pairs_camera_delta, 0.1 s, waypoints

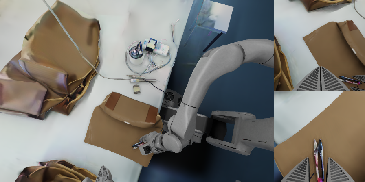R 34 309 848, -39 35 85, -39 -90 19, 41. L -145 342 639, -18 -13 98, 75 -65 5, 0. Camera 942, 0 -21 -98

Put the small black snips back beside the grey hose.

R: position x=-1 y=-2 z=-7 rotation rx=-0.1 ry=-0.2 rz=+0.4 grip=+1 | L: position x=+0 y=+0 z=+0 rotation rx=+0.0 ry=-0.3 rz=-0.1
